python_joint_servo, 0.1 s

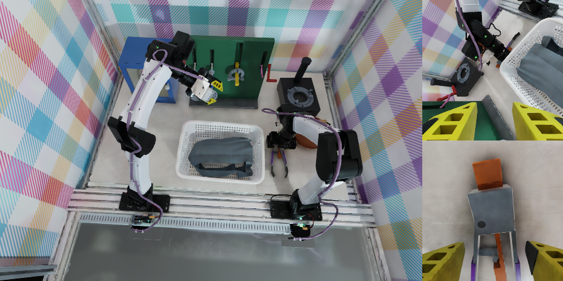R joints 11 96 54 -45 0 11, 277 -253 25, 5 1 -100, 1 -100 -1, 63. L joints -23 112 133 -91 51 111, 308 35 339, -11 -80 -59, -63 51 -58, 35. Camera -182 30 944, 46 2 -89, 5 -100 0
right.servo_j([0.192, 1.672, 0.948, -0.793, -0.001, 0.191])
right.gripper.move(0.063)
left.servo_j([-0.401, 1.954, 2.322, -1.586, 0.894, 1.941])
left.gripper.move(0.035)

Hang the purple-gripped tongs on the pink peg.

right.servo_j([0.190, 1.702, 0.934, -0.782, -0.008, 0.189])
right.gripper.move(0.064)
left.gripper.move(0.036)
